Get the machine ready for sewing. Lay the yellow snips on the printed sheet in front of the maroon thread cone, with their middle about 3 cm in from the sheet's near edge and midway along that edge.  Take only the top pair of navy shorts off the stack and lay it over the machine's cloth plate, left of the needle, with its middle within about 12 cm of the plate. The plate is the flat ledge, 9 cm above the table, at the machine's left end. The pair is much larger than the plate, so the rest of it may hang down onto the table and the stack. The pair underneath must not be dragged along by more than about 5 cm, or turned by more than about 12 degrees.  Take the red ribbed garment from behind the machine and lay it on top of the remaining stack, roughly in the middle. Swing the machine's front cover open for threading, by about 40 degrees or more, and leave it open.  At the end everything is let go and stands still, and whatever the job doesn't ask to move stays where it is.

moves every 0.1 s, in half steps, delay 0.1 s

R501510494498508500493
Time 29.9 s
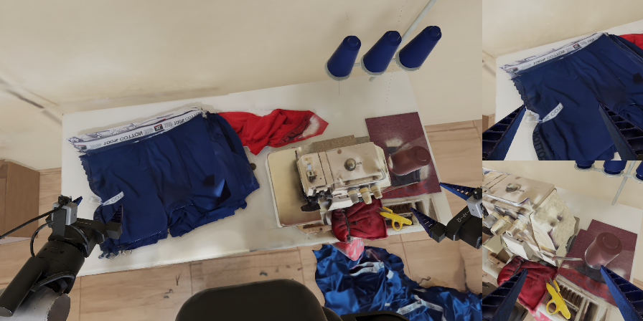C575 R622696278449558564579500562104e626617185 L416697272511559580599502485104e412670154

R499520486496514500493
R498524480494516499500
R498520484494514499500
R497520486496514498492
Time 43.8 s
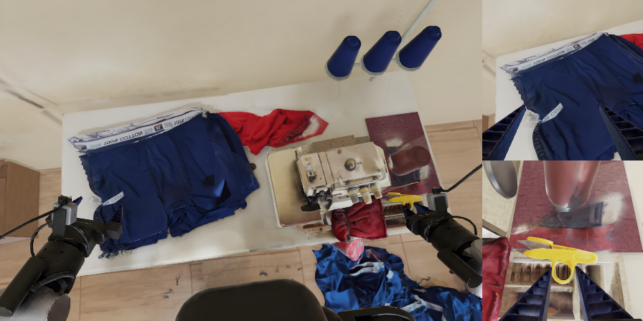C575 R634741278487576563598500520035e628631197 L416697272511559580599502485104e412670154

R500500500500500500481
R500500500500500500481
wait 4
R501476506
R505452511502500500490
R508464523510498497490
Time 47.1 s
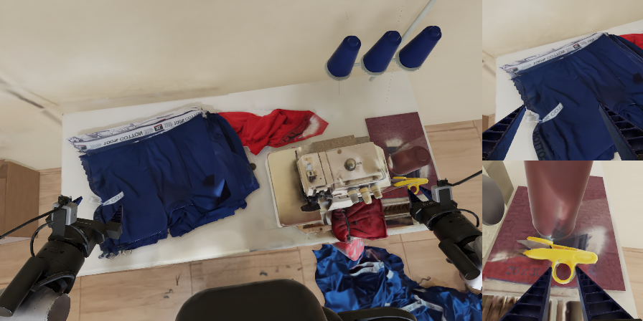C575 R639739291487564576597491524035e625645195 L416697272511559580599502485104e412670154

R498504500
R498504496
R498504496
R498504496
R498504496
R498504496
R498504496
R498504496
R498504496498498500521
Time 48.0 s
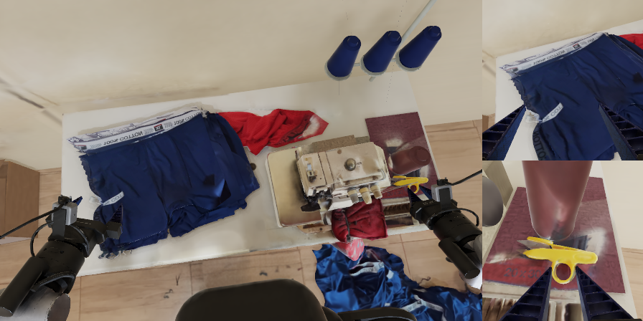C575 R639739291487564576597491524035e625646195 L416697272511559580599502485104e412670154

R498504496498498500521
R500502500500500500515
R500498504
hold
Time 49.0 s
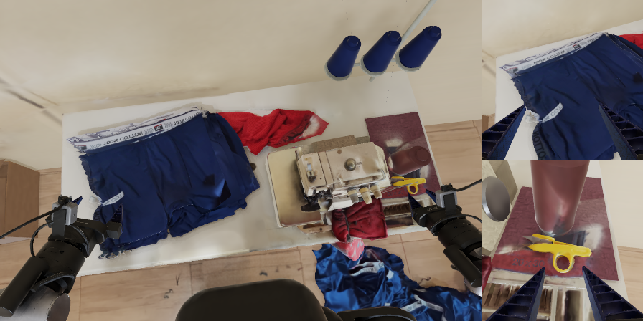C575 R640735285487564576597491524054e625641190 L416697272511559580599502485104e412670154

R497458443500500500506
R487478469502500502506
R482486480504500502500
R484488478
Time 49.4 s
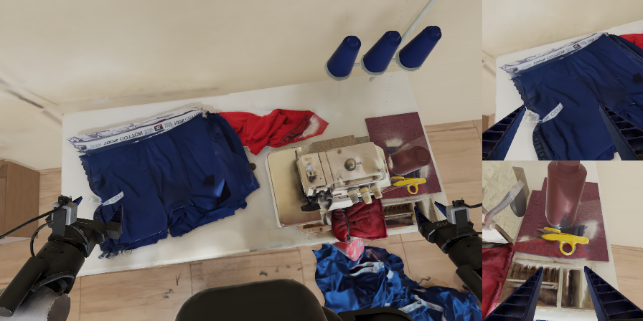C575 R639727275486563577596491525059e624634180 L416697272511559580599502485104e412670154

R484486478504502502500
R484486478
R484488478502500502500
R487490487
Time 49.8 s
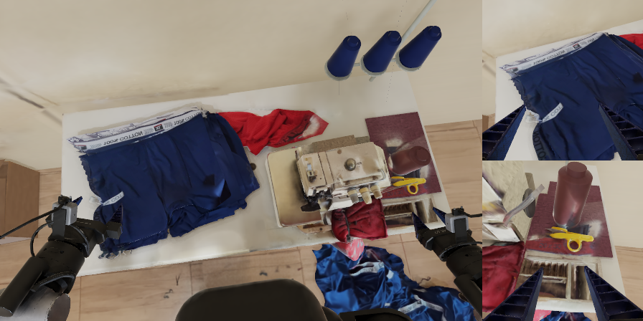C575 R635724271486561578597491524059e621633174 L416697272511559580599502485104e412670154

R483494488504500502508
R477494488504502502508
R473496487504502504505
R473496489504500502500
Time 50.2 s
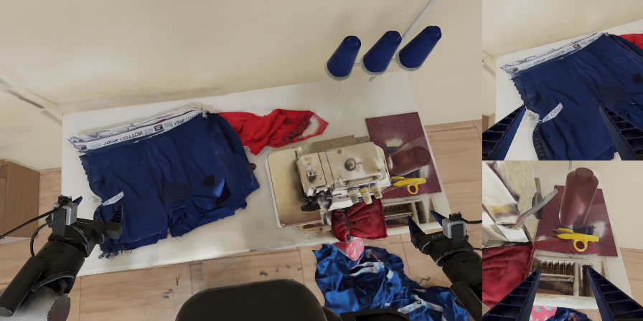C575 R631723269486559580597493523066e619632170 L416697272511559580599502485104e412670154

R473496487504500502500
R473494489504500502500
R475496490506502503500
R479496490
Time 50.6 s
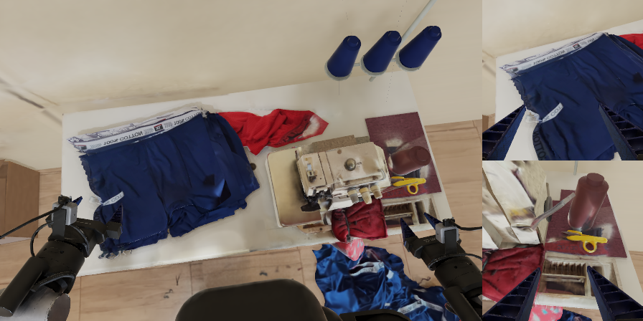C575 R626721267484556582597493523067e616633166 L416697272511559580599502485104e412670154

R479498490504500504508
R475496490504500504508
R473496489
R471498489504500502500
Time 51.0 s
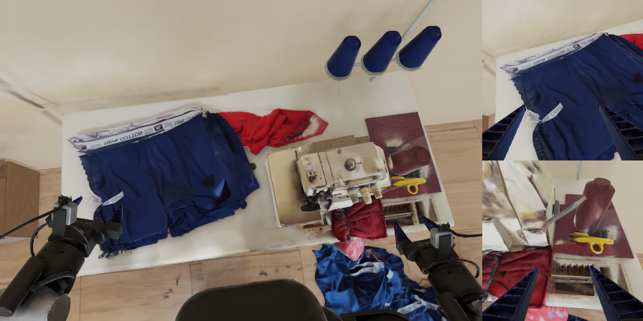C575 R621720266484553583597495522074e613635162 L416697272511559580599502485104e412670154

R471498487506500505500
R471498487504502504500
R471496489504500502500
R477498492
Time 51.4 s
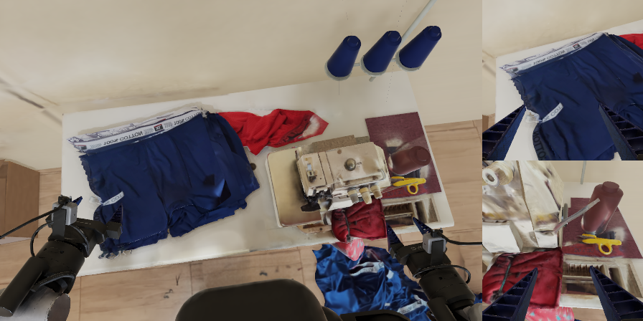C575 R615719264483550585598496522074e609636158 L416697272511559580599502485104e412670154

R477498492504500504508
R473498489504502504508
R471500489504502502500
R471498489504500502500
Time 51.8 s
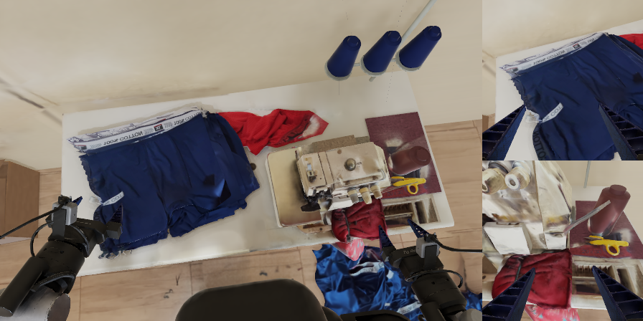C575 R610719262483547587598497521082e605638154 L416697272511559580599502485104e412670154

R471498489504500504500
R471498489504500504500
R471498489504500502500
R475498492504502502500
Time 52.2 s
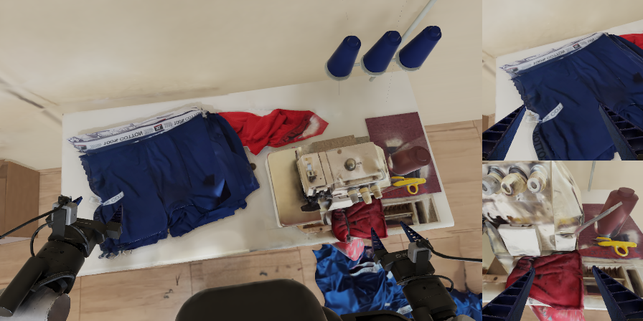C575 R605718260482544588598498521082e601640151 L416697272511559580599502485104e412670154

R474500495504502502508
R472502499502500502507
R470502501502500502500
R470500501504500502500
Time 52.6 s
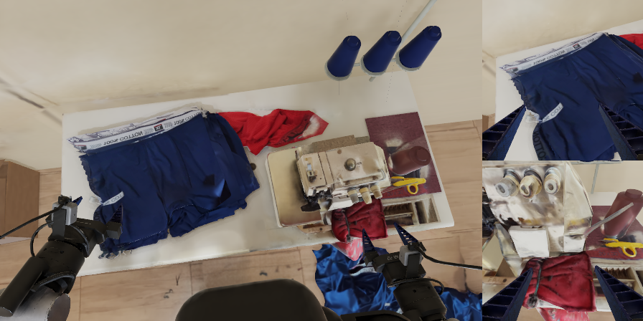C575 R599718260482542589598499521088e597641149 L416697272511559580599502485104e412670154

R470502501
R470502501504502502500
R470500501
R474502501504500502500
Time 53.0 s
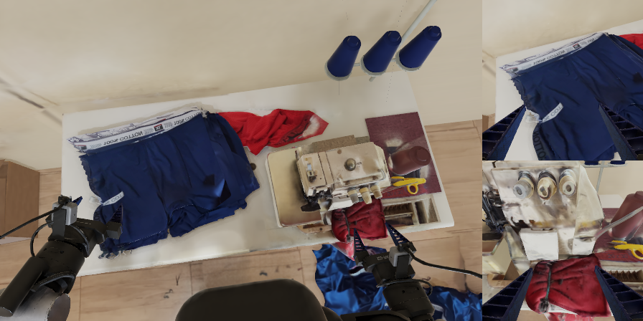C575 R593718260482539590598499520088e593644147 L416697272511559580599502485104e412670154

R478502504504500502507
R480504504502500502507
R480502504
R482502504502502500500
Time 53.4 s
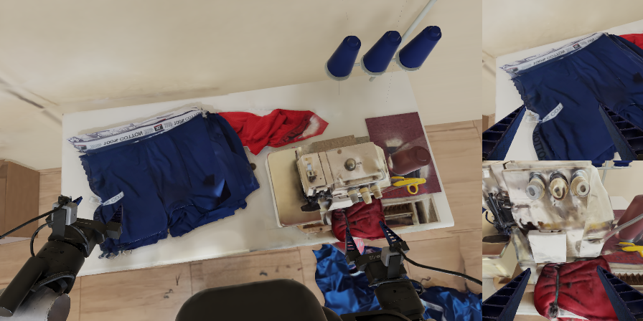C575 R589719261482537591598500520095e591646147 L416697272511559580599502485104e412670154

R483502504
R483504504
R485502505
R488502503502500502500
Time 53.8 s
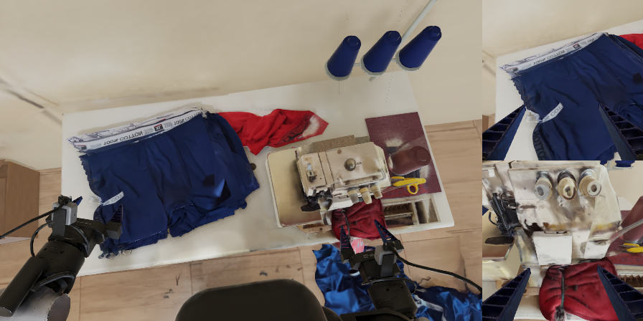C575 R586719262482537591598499519095e589647146 L416697272511559580599502485104e412670154

R490502503
R490502501
R490502501
R490502501
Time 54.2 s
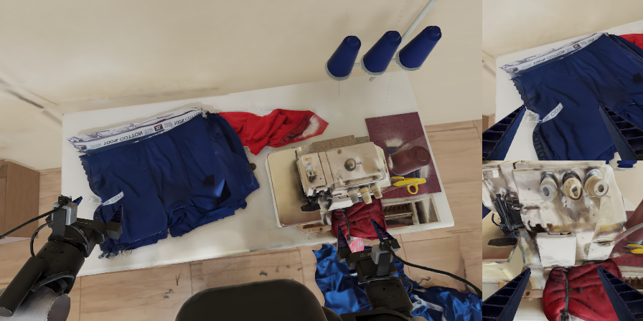C575 R584719262482536592598500519095e588648146 L416697272511559580599502485104e412670154

R492502503
R492500503502500500500
R492500501
R492502501
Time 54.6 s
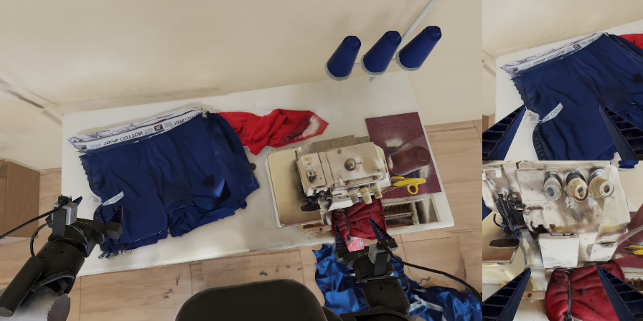C575 R583719263482535592598499519095e587649146 L416697272511559580599502485104e412670154

R492502501
R492502501
R492502501
R492502503502500502500
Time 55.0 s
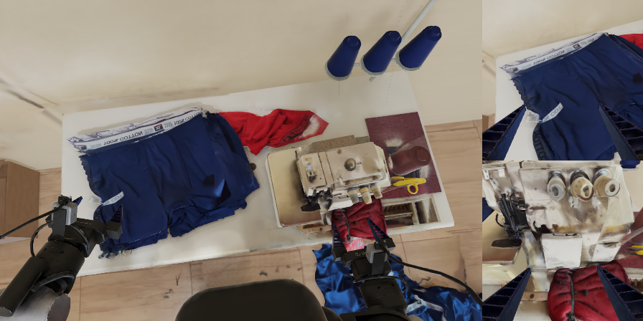C575 R581720263482535592598499519095e586650146 L416697272511559580599502485104e412670154

R492502503
R494502499
hold
hold
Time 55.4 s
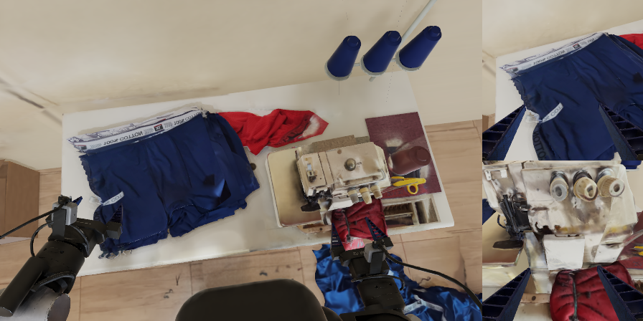C575 R580720264482534592598500519095e586651147 L416697272511559580599502485104e412670154

hold
R497504510
R496508522
R493508529
R493508527
R496506522
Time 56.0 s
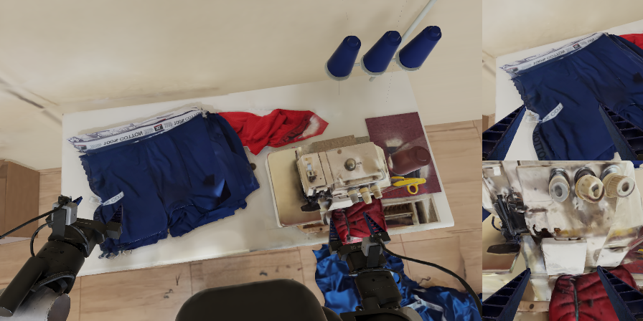C575 R579721268482534592598500519095e588654149 L416697272511559580599502485104e412670154

R496506522
R495508526
R495508528
R496508524
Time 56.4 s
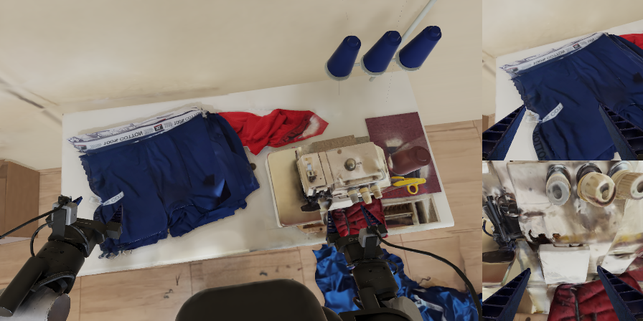C575 R579722273482534592598500519095e591657153 L416697272511559580599502485104e412670154

R495506526
R495506528
R496504524
R497502512500500500471
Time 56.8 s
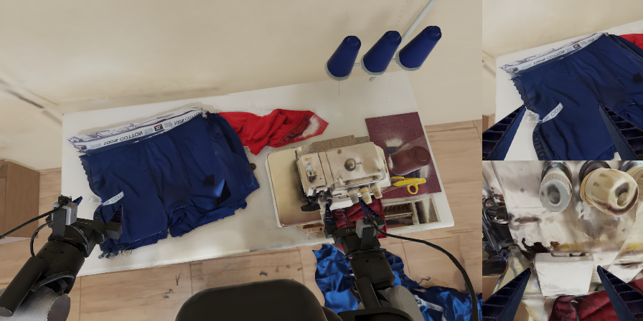C575 R578724278482534592598500519095e593660157 L416697272511559580599502485104e412670154

R500502502500500500471
R500502500500502500483
R498500500500500500493
R498500500500500500493
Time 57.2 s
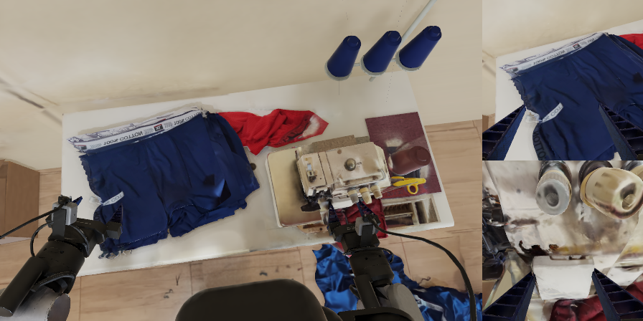C575 R578724279483534592598499519074e593661157 L416697272511559580599502485104e412670154

R498500500500500502493
R499498488502500502490
R502494476504500502490
R502496480
R502498482504500500490
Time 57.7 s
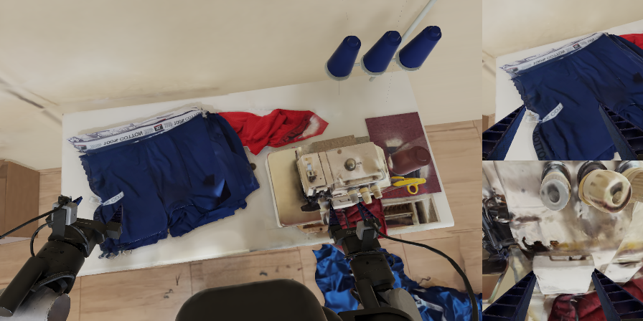C575 R578723277482532593598499519074e591660155 L416697272511559580599502485104e412670154

R502498478
R502498478502500502490
R502500480504500502490
R502502482
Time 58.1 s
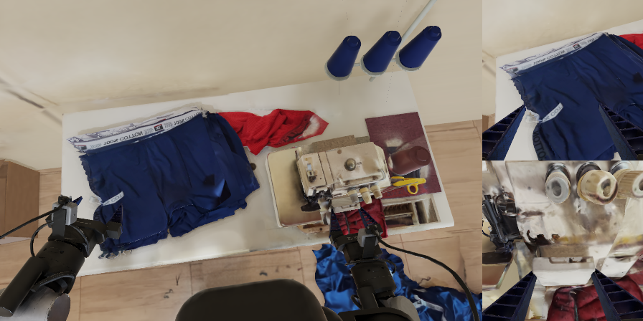C575 R579723273482530594598499519074e587660152 L416697272511559580599502485104e412670154

R502504482
R502504484502500502490
R502504484
R501506486502500502490
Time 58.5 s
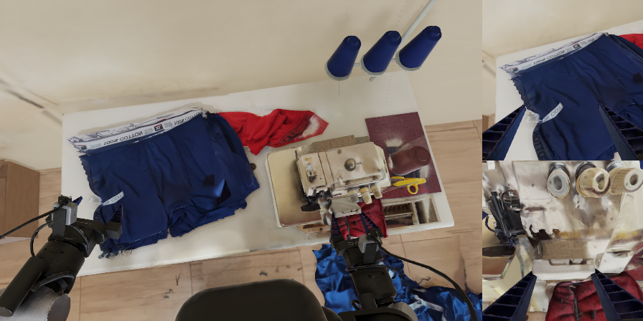C575 R579723270482528594598499519074e583660151 L416697272511559580599502485104e412670154

R501506486
R501506486
R499508486502502502490
R499508488
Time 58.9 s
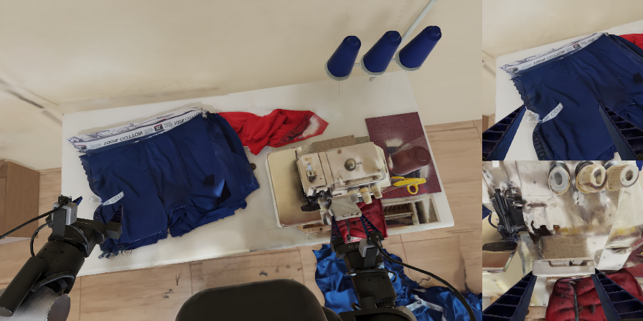C575 R580724268482527595598498519074e581660150 L416697272511559580599502485104e412670154

R501506490e506494499
R499506492e512494499
R499508490
R499510488
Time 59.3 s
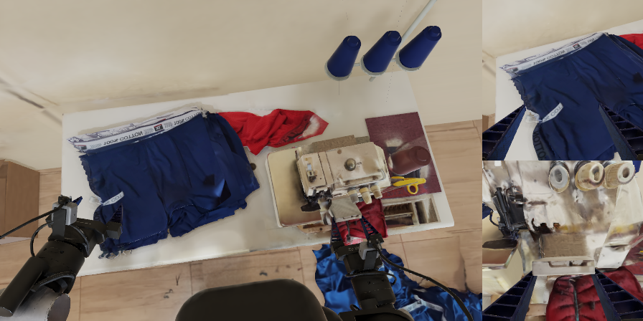C575 R580724268482525595598499519074e581660150 L416697272511559580599502485104e412670154

R499510488500500502490
R501510488
R501510490
R499510490500500502490
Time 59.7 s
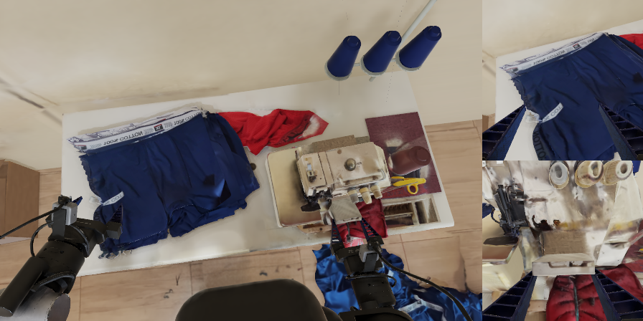C575 R580725266482525595598499519075e580660150 L416697272511559580599502485104e412670154

R499510490
R501510490
R501510492
R499508492
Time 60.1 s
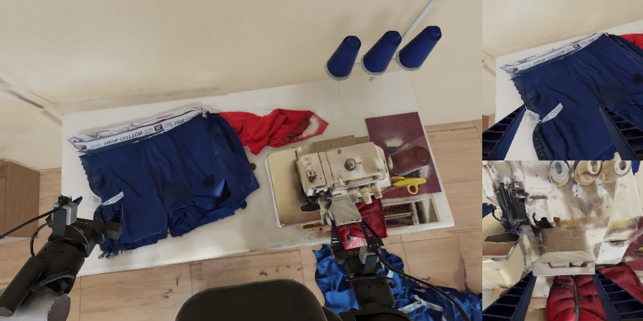C575 R580726265482524595598499519075e579661150 L416697272511559580599502485104e412670154

R499508494e510496501
R499506494e510496501
R499506494
R499506494
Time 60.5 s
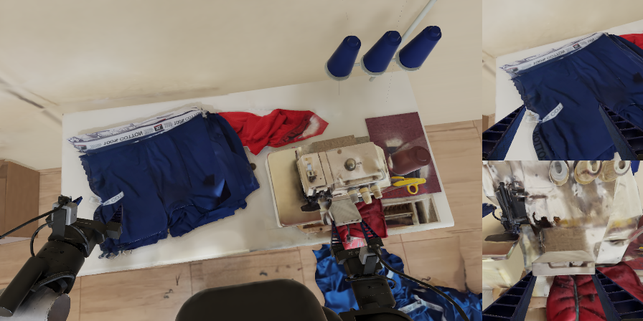C575 R580726265482524595598499519075e580660150 L416697272511559580599502485104e412670154

R499506494
R499506494
R499506494
R499506494500500502521 L507502509498498500500
R499506494500500502521 L514504519496496498500
R502504498500502500514 L522502524496498496500
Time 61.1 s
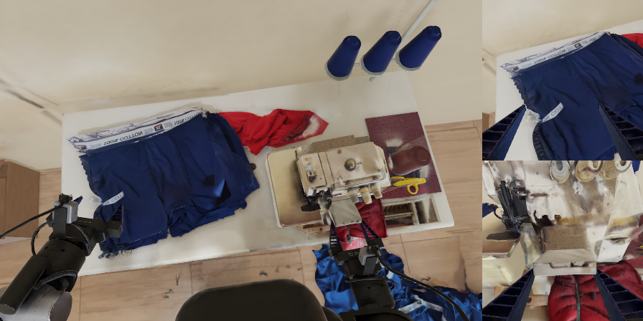C575 R580727264481524595598500519086e580660150 L417697273510560580599502487104e412671155

L520502524496498498500
L518504524496498498500
Re512496501 L513502515
R502496496e512490497 L511502513498498500489
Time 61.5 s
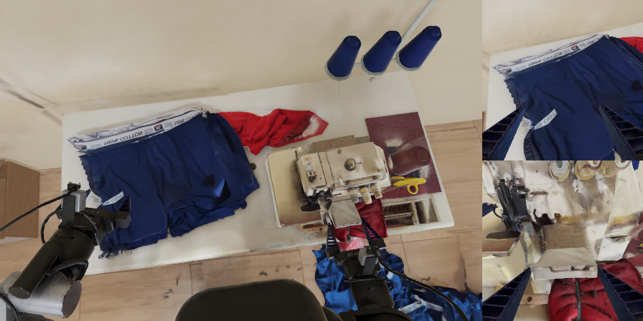C575 R580727264482524596598500519094e580660150 L421698277510561578599499488104e410674163

R499496488 L512504519496496500489
R501492488 L520502524496496498494
R501490488 L520504524494496497500
R503488488 L520504524494498495500
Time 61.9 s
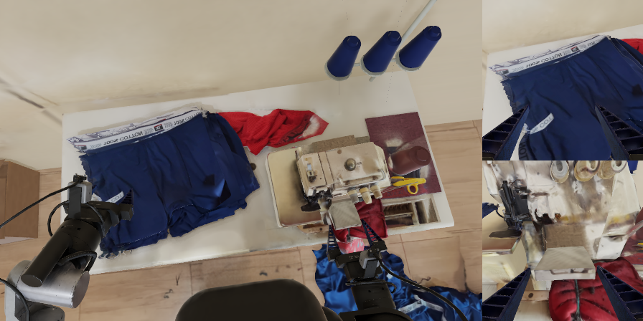C575 R580726262482524595598500519094e581658149 L423698281508564577600498491093e410677169

R505490488 L520504524496498496500
R503490490 L518504524496496498500
R503492492 L514504517
R507488491e515482495 L514502517496498498493
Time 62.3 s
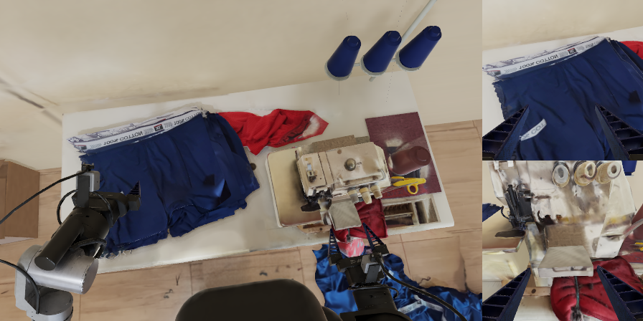C575 R580724260482524595598500519094e580656147 L427699286508566575600496494093e410679178

R509484487498500500500e519474494 L516506520494496497493
R506486484 L520504526496496498500
R510484485498498500500 L520504524496496498500
R512484485 L518504524496496498500
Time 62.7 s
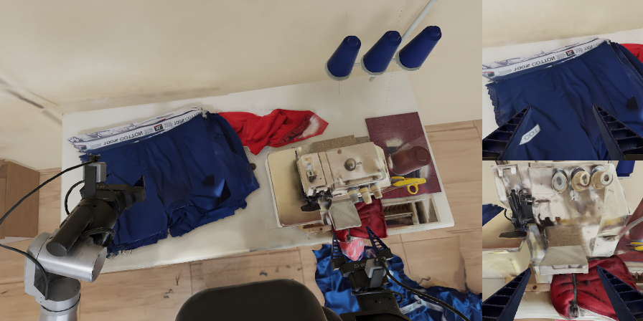C575 R582722257481525595598500519094e582652146 L430700290506568573600494497086e411680185

R512482485 L518504524496496498500
R510484485 L520504522494496497500
R509488489498500500500 L516504518
R513486493496498498500 L514504517498498498493
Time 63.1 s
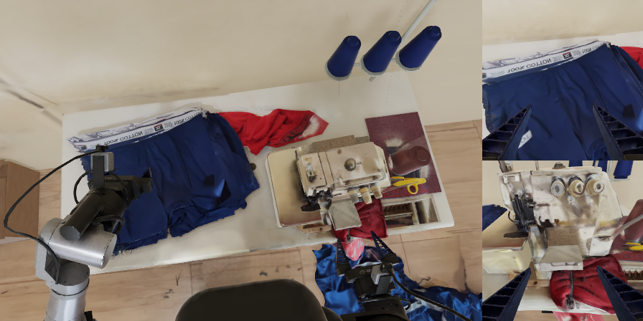C575 R583719254481526595598500520094e583647144 L433701294505571571600493500086e412682193

R518484496496498498500 L514506519496496496493
R522484496496498500500 L518504524494496495500
R523484494496498500500 L518504524494496497500
R523484494494498497500 L520504524496496498500
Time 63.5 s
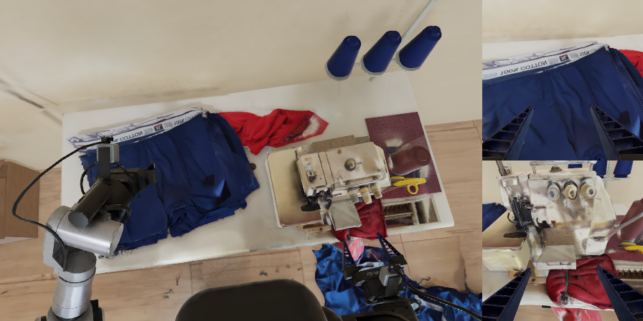C575 R587716252479529593598500522094e587642144 L436702298505572569599490503080e414682200

R522484496494498497500 L520504524496496498500
R522482496496496500500 L518504522494498497500
R516488498 L512502517e497490526
R516488498496498498500 L514504517496496498493e496490524
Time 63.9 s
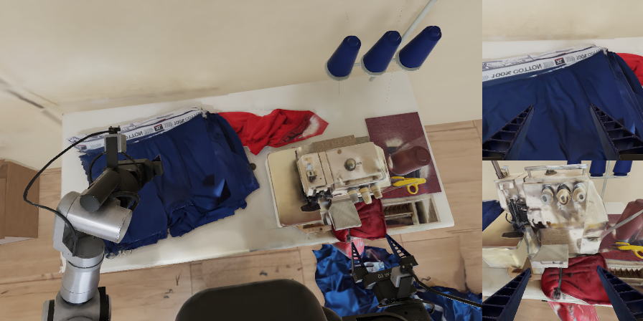C575 R591713251477533591597500524094e592636145 L440703303505575567599489506080e417682207

R520486496494498497500 L516506520496496498493
R522484498494498497500 L518504524496496498500
R522484498496498500500 L518504524494496497500
R522484498496496500500 L518504524494496497500
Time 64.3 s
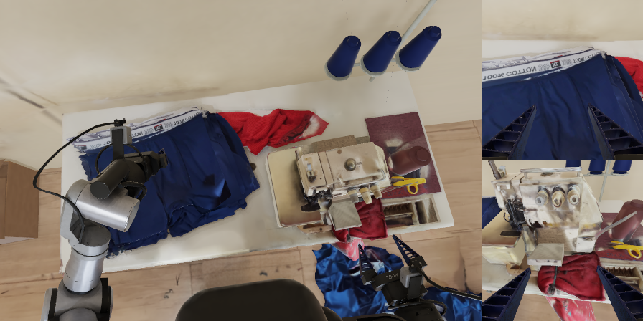C575 R595711250476537590597500526094e595631146 L443703307504576564599487509073e418680212

R524486496494496499500 L516504522496496498500
R524484496494498497500 L518506522496496498500e503486528
R518488498 L514504517e498484524
R506494501 L512502517496498500493
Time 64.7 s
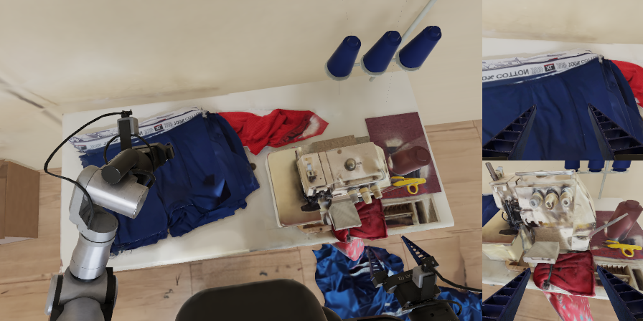C575 R599708249474541587596500528094e599626147 L446704312504578562598485512073e420678219

L516504520494496497493
L520504522494496497500
L518506522496496498500
L518506524496496498500
